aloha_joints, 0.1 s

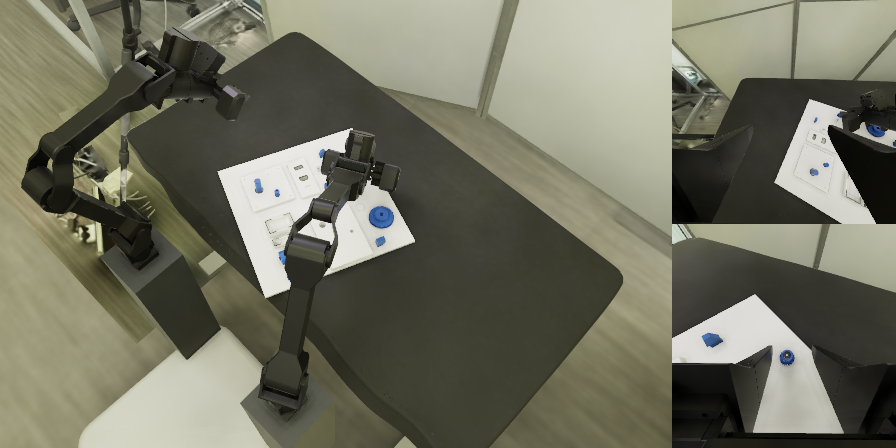R joints 26 130 92 -5 -1 1, 533 10 52, 65 32 -69, 44 -90 -1, 46. L joints 1 69 74 -43 1 1, 352 255 293, 78 1 -62, 0 -100 -1, 86. Camera -127 -505 1178, 37 35 -86, 68 -73 0
[0.023, 1.201, 1.287, -0.755, 0.015, 0.018, 1.00, 0.447, 2.263, 1.599, -0.092, -0.010, 0.009, 0.53]

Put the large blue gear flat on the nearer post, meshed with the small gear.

[0.023, 1.201, 1.287, -0.755, 0.015, 0.018, 1.00, 0.439, 2.252, 1.583, -0.084, -0.017, 0.008, 0.53]
